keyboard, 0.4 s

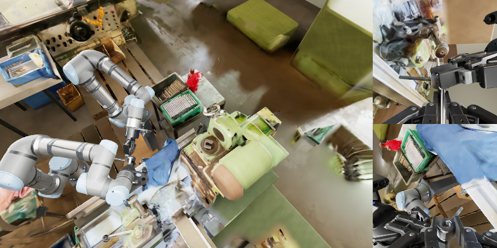R -285 1029 299, -6 75 65, -11 65 -76, 29. L -318 1029 313, -15 35 -93, -7 -94 -34, 13. Camera 1599, -1 89 45, 100 1 0

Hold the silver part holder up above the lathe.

R> d9 s2 x29 L> a4 r7 w23 i9 l2 x13
